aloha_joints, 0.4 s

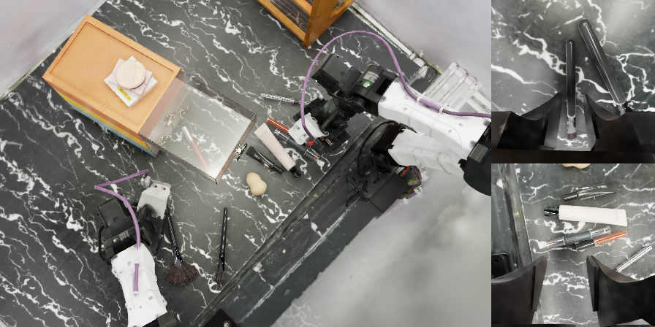R joints 9 56 36 -57 -39 -73, 153 -202 88, 9 64 -76, 100 -8 6, 56. L joints -17 91 49 -35 14 42, 264 209 16, 15 -29 -95, -87 -49 1, 29. Camera 46 119 1264, 14 -15 -98, -71 -70 0
[-0.290, 1.589, 0.853, -0.603, 0.239, 0.732, 0.32, 0.152, 0.974, 0.634, -0.995, -0.684, -1.282, 0.62]

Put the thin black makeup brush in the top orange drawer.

[-0.290, 1.589, 0.853, -0.603, 0.239, 0.732, 0.00, 0.152, 0.974, 0.634, -0.995, -0.684, -1.282, 0.62]
